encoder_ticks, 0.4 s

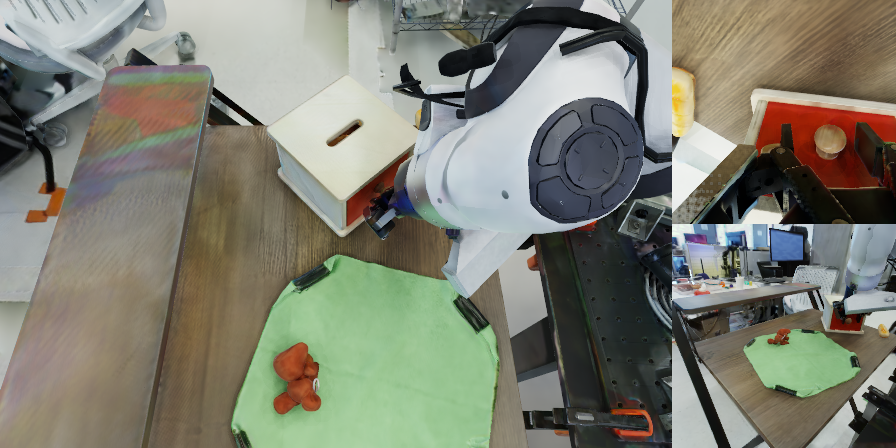R joints -11 29 3 -127 -82 155 108, 552 -112 65, 24 -44 -86, 68 72 -18, 49. Camera 598 189 562, 4 -44 -89, -100 -8 -1
1920,2377,2079,600,1118,3808,3276,49

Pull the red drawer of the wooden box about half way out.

1914,2388,2078,608,1110,3829,3281,48
